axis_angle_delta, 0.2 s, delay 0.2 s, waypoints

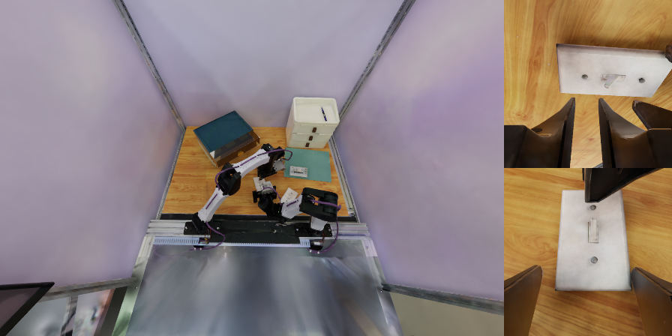R 219 -25 35, 91 26 -31, 28 -96 0, 85. L 296 -18 66, -1 1 -100, -94 -35 1, 19. Camera -158 25 954, 50 1 -86, 2 -100 0

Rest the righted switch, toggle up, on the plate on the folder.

right position: -0.1 -0.6 -0.8; rotation: -0.82 0.57 0.09 1.3; gripper: 8.5
left position: 0.0 0.0 -0.1; rotation: 0.31 -0.49 0.82 0.6; gripper: 1.9
